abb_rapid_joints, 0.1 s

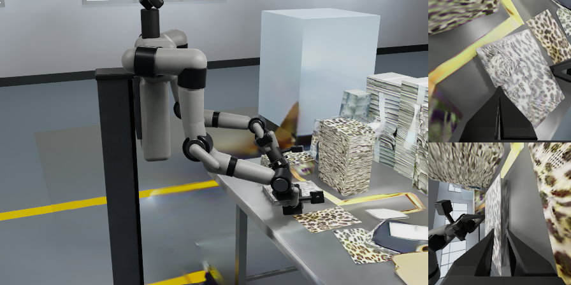R joints 5 4 23 -82 9 65 -62, 502 -166 33, 48 79 -39, 0 -45 -89, 23. L joints -1 4 -23 -88 10 53 -11, 532 -21 38, 39 -46 -80, -47 -84 26, 0. Torso joints 706. Base. Camera -118 -1677 834, 20 92 -34, 98 -21 0
T_ROB_R: MoveAbsJ [4.8,3.6,22.8,-82.3,8.8,65.3,-61.7], vmax, fine, tool0;
T_ROB_R: g_MoveTo 23.3;
T_ROB_L: MoveAbsJ [-1.4,3.7,-23.2,-87.7,9.6,53.3,-11.1], vmax, fine, tool0;
T_ROB_L: g_MoveTo 0.0;
Set_torso [706.4];
Set_base [0.0,0.0,0.0];

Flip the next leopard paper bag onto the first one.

T_ROB_R: MoveAbsJ [4.8,3.2,22.8,-82.6,8.8,65.3,-61.7], vmax, fine, tool0;
T_ROB_R: g_MoveTo 23.8;
Set_base [-0.2,0.1,0.0];
